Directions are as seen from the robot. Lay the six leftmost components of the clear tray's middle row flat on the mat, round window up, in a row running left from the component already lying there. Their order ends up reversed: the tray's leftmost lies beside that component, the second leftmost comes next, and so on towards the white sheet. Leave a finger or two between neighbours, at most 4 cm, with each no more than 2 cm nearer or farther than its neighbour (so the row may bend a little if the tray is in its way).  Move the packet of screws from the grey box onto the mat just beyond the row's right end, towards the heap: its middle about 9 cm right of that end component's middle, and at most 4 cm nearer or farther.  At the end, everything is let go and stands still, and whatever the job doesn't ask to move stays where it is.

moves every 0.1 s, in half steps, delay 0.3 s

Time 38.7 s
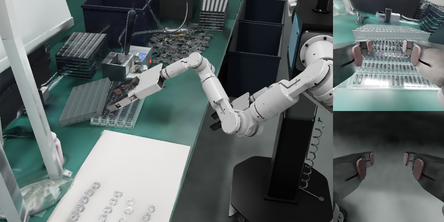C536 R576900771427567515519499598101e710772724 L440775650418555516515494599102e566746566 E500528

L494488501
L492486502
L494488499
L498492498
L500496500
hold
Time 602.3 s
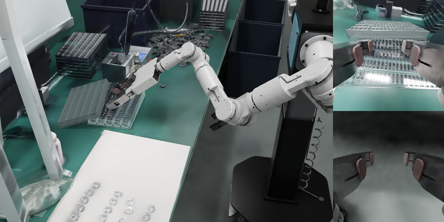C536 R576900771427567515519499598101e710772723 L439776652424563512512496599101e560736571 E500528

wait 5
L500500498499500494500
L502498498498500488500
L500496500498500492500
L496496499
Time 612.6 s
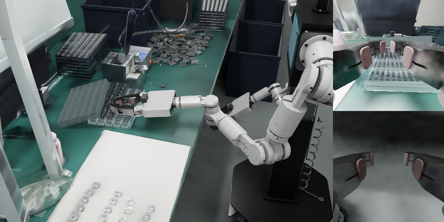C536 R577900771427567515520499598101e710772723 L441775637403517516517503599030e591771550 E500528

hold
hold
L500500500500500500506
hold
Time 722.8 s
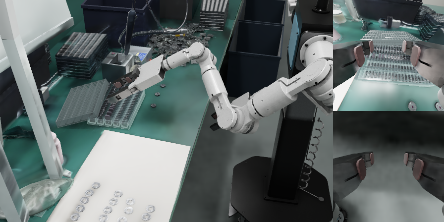C536 R576900771427567515519499598101e710772723 L441765647418556514514496599102e562742565 E500528

L500510500
L500510500
L500508498
L500508498
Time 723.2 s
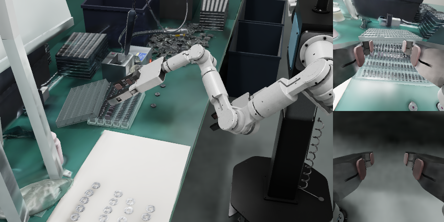C536 R576900771427567515519499598101e710772723 L441767648418556514514495599102e563743565 E500528

L498506500
L500506500
L500506498
L500506500
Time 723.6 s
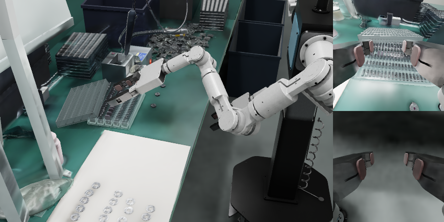C536 R576900771427567515519499598101e710772723 L441769648418556514514496599102e563743565 E500528

L500504500e507506507
L500504500e507508507
L500506500
L498506498
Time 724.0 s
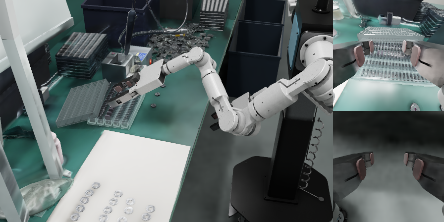C536 R576900771427567515519499598101e710772723 L441770647418556514514496599102e564744565 E500528

L498506500
L500506500
L500504500
L500504500
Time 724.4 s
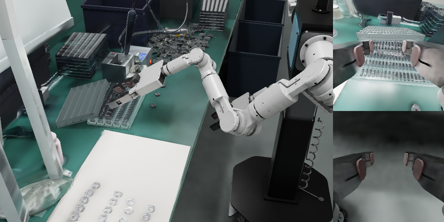C536 R576900771427567515519499598101e710772723 L441771648418556514514496599102e564745565 E500528

hold
hold
hold
hold
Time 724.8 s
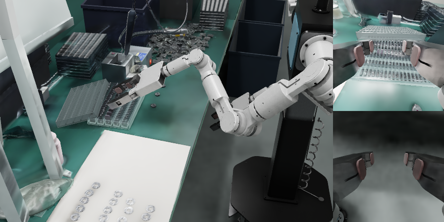C536 R576900771427567515519499598101e710772723 L441772648418556514514496599102e564744566 E500528

L508498500500498488500
L516496501502496477500
L515490503503496475500
L513492504501496475500
L511496502499496476500e463420519
L511504502499496476500e460414512
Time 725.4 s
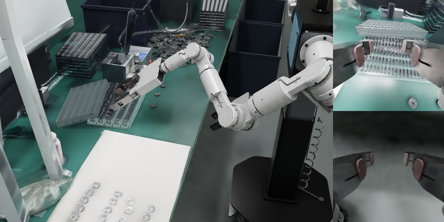C536 R576900771427567515519499598101e710772723 L444773647427567513511493599101e561737570 E500528

L501498496498498488500
L498500498499500496500
L504512499
L504510499500500498500e487484486
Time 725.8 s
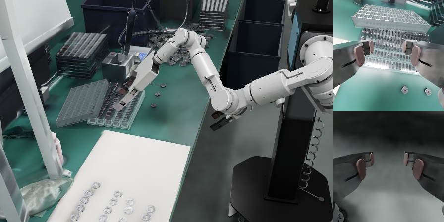C536 R576900771427567515520499598101e710772723 L446773648438578511507492599101e555725573 E500528

L500508500e485480485
L495506495
L500508498
L502510500
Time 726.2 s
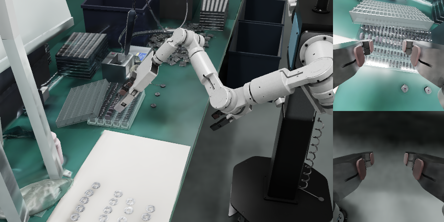C536 R576900771427567515520499598101e710772723 L448776648440579511508492599102e554723573 E500528

L504504501
L508502500
L508500500e495494495
L506500501e495492495
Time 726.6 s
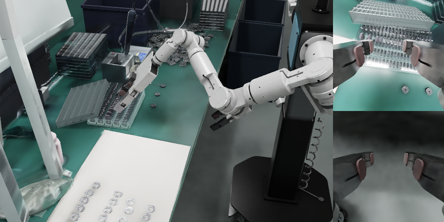C536 R576900771427567515520499598101e710772723 L447777648439579511508492599102e554723571 E500528

L506500499
L506500501
L505500503
L507502503
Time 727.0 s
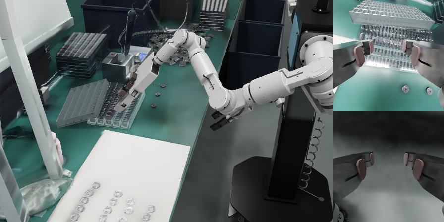C536 R576900771427567515520499598101e710772723 L448777648439578511508493599101e553723571 E500528

L506502501
hold
L504500501
L505500503
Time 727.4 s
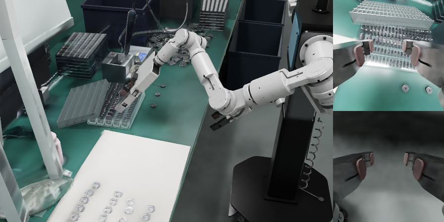C536 R576900771427567515520499598101e710772723 L449776648439578510508493599102e553723571 E500528

L507502503
L504502501
L504502501
L506502501
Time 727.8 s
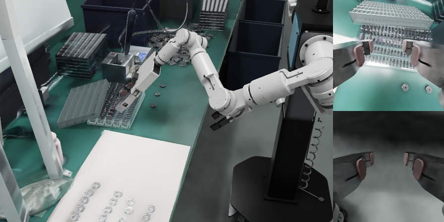C536 R576900771427567515520499598101e710772723 L449776648439578510508493599102e553724571 E500528

L507502503
L504502501
hold
hold
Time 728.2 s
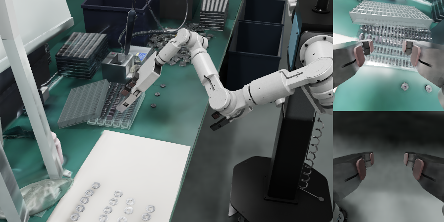C536 R576900771427567515520499598101e710772723 L450776648439578510508493599102e554724571 E500528

hold
L500502500
L498500500
L496492501
L494486501
L491482494499500506500
L485482487499502515500
L485484485500504518500
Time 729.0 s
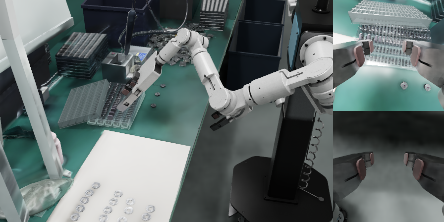C536 R576900771427567515519499598101e710772723 L451776649439579511508493599102e554724570 E500528

L488490482499504516500
L491496485500504512500
L491502485500502508500e518538488
L491504487500500508500e520538500
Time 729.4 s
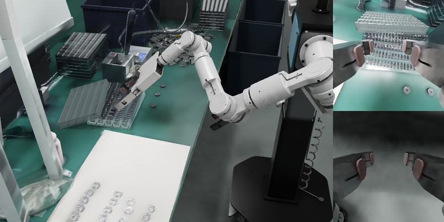C536 R576900771427567515520499598101e710772723 L447772646431571511511494599102e554729566 E500528

L494506491501500506500
L494504491501500506500
L494500491501500506500
L496502493499502504500e516524501
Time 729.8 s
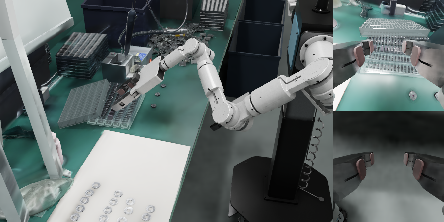C536 R576900771427567515520499598101e710772723 L445772644426567512512495599102e557735563 E500528

L496502493499502504500e519526504
L496502493
L497502495500500502500
L497500496501500504500
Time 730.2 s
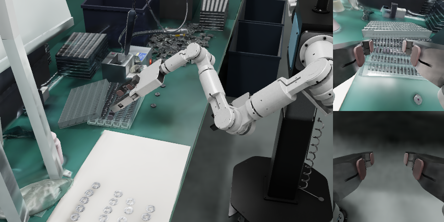C536 R576900771427567515520499598101e710772723 L444772642424563513513496599102e559739561 E500528

L497502495e513518502
L497502495499500504500e515518503
hold
L500504500
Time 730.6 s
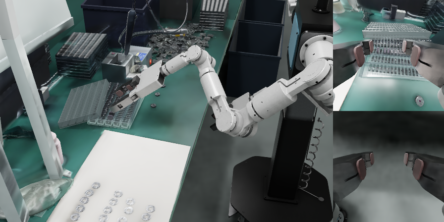C536 R576900771427567515520499598101e710772723 L443772640422562513513496599102e560742560 E500528

L496502499500500502500
L495502497501500504500
L497506496501500504500e516520499
L498506498501502504500e516522501
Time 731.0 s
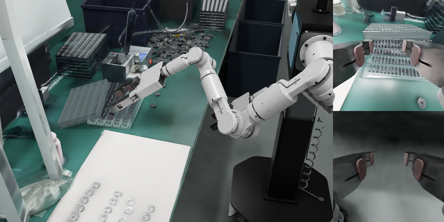C536 R576900771427567515520499598101e710772723 L443772641421560513513496599102e562744560 E500528

L498506498
L498504498501500504500
L498502498
L500504498
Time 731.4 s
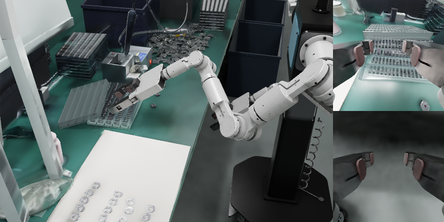C536 R576900771427567515520499598101e710772723 L442773641420558514514495599102e564747560 E500528

hold
hold
hold
hold
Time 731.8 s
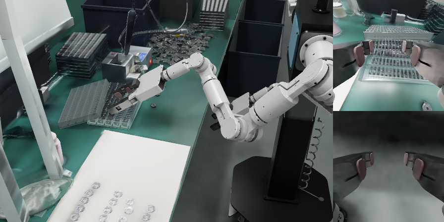C536 R576900771427567515520499598101e710772723 L441773640419557514514496599102e565748559 E500528

L498500500
L496500501
L494500501
L494500501
L494500501
L496498501
Le505504507
Le507506507
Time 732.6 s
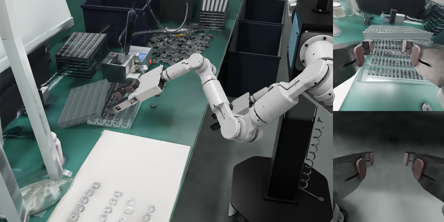C536 R576900771427567515520499598101e710772723 L441773640419556514514496599102e565748559 E500528

hold
hold
hold
hold
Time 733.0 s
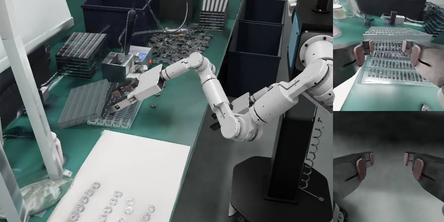C536 R576900771427567515520499598101e710772723 L440772641418556515514495599102e565748560 E500528

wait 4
L500502498
L499504496
L499506496
L497504496
L498504498
L500506498
L502506498
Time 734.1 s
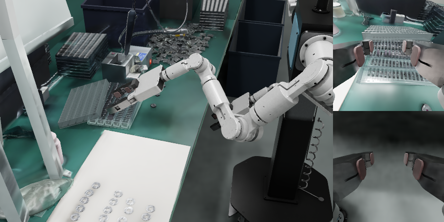C536 R576900771427567515520499598101e710772723 L440773640419556515514495599102e566748559 E500528

L500504500
L500504500
L500504500
L500506500
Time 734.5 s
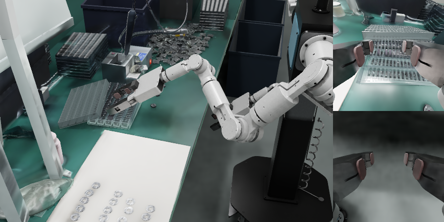C536 R576900771427567515520499598101e710772723 L440774640419556515515495599102e566749559 E500528

hold
L500502500
L500504500
hold
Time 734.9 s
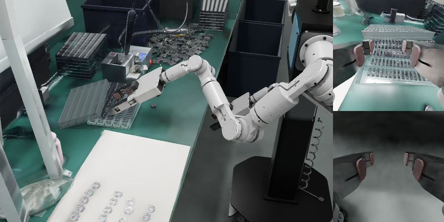C536 R576900771427567515520499598101e710772723 L440775640419556515515495599102e566749559 E500528

hold
hold
hold
L498500498
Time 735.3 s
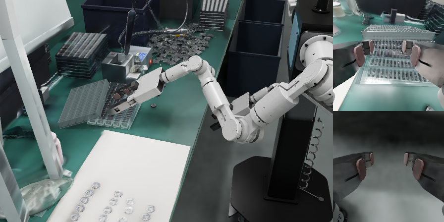C536 R576900771427567515520499598101e710772723 L440775640418556515515495599102e566749559 E500528

L498502498
L498502500
L496500501
L496502501
hold
L498502500
L496502501
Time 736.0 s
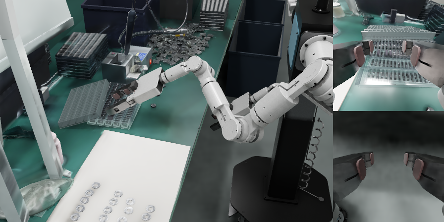C536 R576900771427567515520499598101e710772723 L439775640418556515515496599102e566749559 E500528

L496502501
L496502501
hold
L498502500
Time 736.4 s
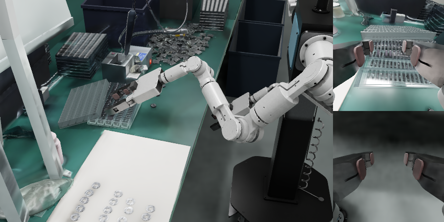C536 R576900771427567515520499598101e710772723 L438775640418555515515496599102e566749559 E500528

hold
hold
L502500500
L504498499
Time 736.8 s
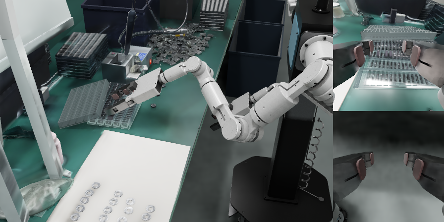C536 R576900771427567515519499598101e710772723 L438776640418555515515496599102e566749559 E500528

hold
hold
L498500500
L496502501
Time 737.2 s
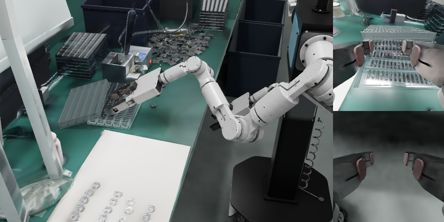C536 R576900771427567515519499598101e710772723 L438775640418555515515495599102e566749559 E500528

hold
hold
L502498500
L504498499
hold
